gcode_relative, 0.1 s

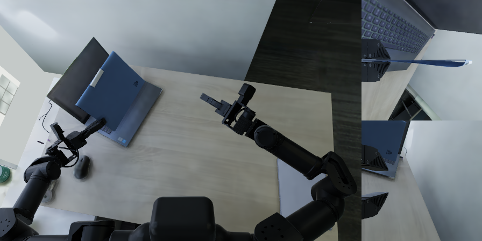R 572 -113 219, 66 50 -57, -7 -71 -70, 41. L 514 365 113, 71 -63 -31, -35 -70 62, 4. Camera 74 -16 1228, 37 1 -93, -1 -100 -2

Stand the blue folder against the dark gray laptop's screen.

T1 G91 G1 X0.0 Y0.0 Z0.0 A0.0 B0.0 C0.0 S41.7
T2 G91 G1 X1.4 Y14.1 Z-0.9 A0.3 B-0.4 C-0.8 S0.0
